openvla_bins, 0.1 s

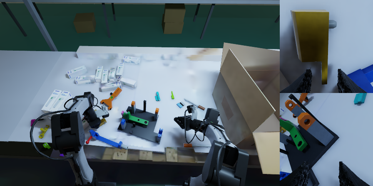R 219 152 831, -69 -15 71, 72 -2 70, 37. L -278 207 910, 5 68 73, 61 56 -56, 33. Camera 872, -1 -62 -78

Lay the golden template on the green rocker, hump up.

128 128 128 128 128 128 100 128 128 128 128 128 128 88
